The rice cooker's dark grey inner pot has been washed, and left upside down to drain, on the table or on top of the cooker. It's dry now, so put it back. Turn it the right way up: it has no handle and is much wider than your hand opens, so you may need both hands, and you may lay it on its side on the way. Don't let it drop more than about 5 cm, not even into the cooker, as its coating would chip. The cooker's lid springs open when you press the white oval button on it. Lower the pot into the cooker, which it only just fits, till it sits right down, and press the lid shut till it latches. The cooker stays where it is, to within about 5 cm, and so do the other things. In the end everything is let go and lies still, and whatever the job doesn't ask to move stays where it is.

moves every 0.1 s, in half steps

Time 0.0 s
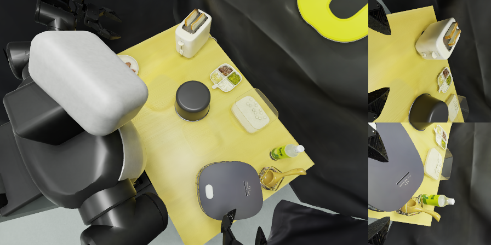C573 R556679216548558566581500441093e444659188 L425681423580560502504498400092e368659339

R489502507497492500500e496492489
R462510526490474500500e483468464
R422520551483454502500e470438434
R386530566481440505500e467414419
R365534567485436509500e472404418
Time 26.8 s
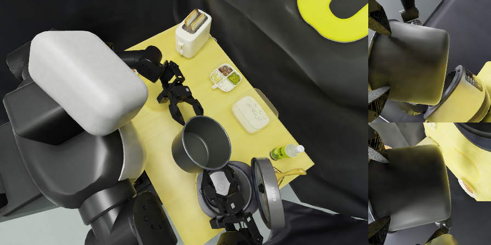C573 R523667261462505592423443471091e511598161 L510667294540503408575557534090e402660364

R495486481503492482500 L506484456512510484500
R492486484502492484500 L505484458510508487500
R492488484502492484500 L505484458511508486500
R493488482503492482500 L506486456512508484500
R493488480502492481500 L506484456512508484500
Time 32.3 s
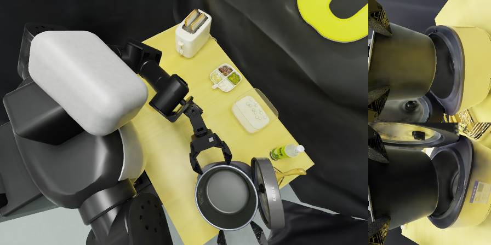C573 R540672215484552584406518471090e501582157 L529674250536551422593484532090e448651359

R488492519506494502500 L496480482495504496500
R488494519506496499500 L496480482495504496500
R488496519506496499500 L496480482495504496500
R488494519506496502500 L495480481495504496500
R488492519506494502500 L495478481495502496500
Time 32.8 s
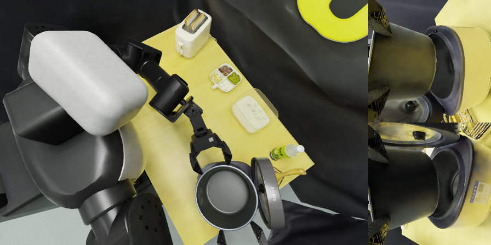C573 R540672215484552584406518471090e501582157 L529674250536552422593484532090e448651359

R488494519504496501500 L495478481495502496500
R488494519504496501500 L496480482495504496500
R488494519506496502500 L496480482494504495500
R490494520506496502500 L497478480494504495500
R488494519506494502500 L496480482495502496500
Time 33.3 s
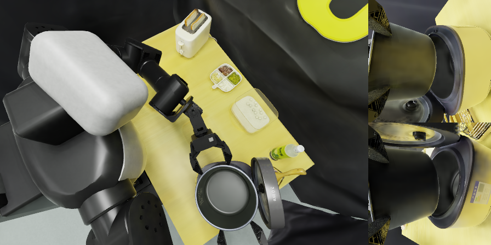C573 R540672215484552584406518471090e500582157 L529674250536551422593483532090e448651359

R488496519504494501500 L495480481495502496500
R488496519504496501500 L495480481495504496500
R489496517504496501500 L496478479495504496500
R488494519506496502500 L496478479496504495500
R488496519506496502500 L495478481496504495500
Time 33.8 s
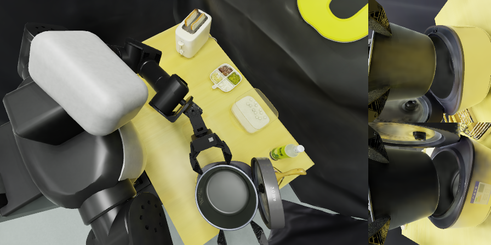C573 R540672215484552584406518471090e500582157 L529674251536551422593483532090e448651359

R491506518506496502500 L499488482497504498500
R495518519506496505500 L502498481496504499500
R498526519507496508500 L505504481496504502500
R497526518507496508500 L505506481
R497526518507496508500 L504506478496504502500
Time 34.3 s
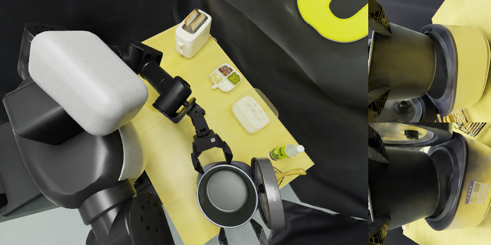C573 R542677215482550585405515471090e504588158 L531679251534553423594486532090e448651358

R497524518505496506500 L503504480496504502500e514492495
R497524518506496505500 L505504481e512492497
R497524520505496504500 L506506482496504499500
R497528520504496505500 L503510482
R497526520504496505500 L505508481494502501500
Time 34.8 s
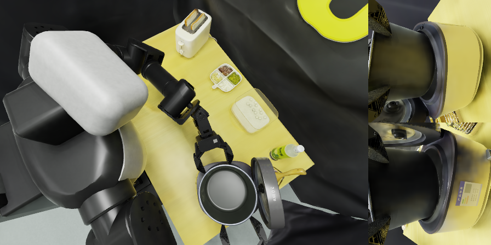C573 R544684216480549585405512471090e507595159 L533686252533555423594489532090e450651358

R498528519504496505500 L505508481493502499500
R497526518505496504500 L505508481493504499500
R495526519504496505500 L505508481494504501500e510494497
R497526518502496507500 L505508481493502502500e514492495
R500526520502498507500 L506508482494502501500
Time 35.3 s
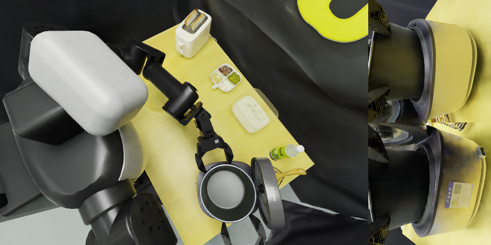C573 R545691217478550584405508471090e510602161 L534693252531554422594493532090e450651357

R500528520502498507500 L508508483494504501500
R500526520504498508500 L509508482493504502500
R498524519504496508500 L507506481493502502500
R497526518501496508500 L506506479493502502500
R494530518500498510500 L505508481492502504500
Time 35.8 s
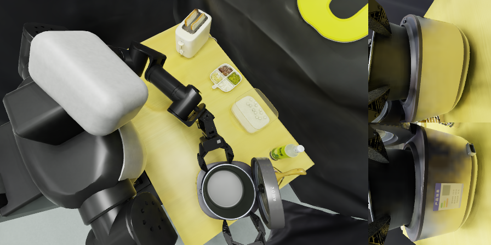C573 R547698217476550583404502471090e513608163 L536699253528555421595498532090e451651355

R495528519501498511500 L505508481494502505500
R495528519503496510500 L505510481492502507500e517494488
R497530518503496510500 L506510479491502505500e518494486
R495526519501498508500 L507506481493504502500
R494524518501498508500 L506502479495504504500
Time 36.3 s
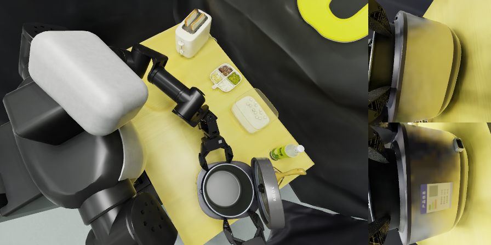C573 R549704218472549583404495471090e515615166 L537707253524555420594506532089e453651353

R492522517501498508500 L504498478493502502500
R491518511502496507500 L501496486493502499500
R494512505505496504500 L497496488494502498500
R494510501 L496498492
R493510499 L495500496
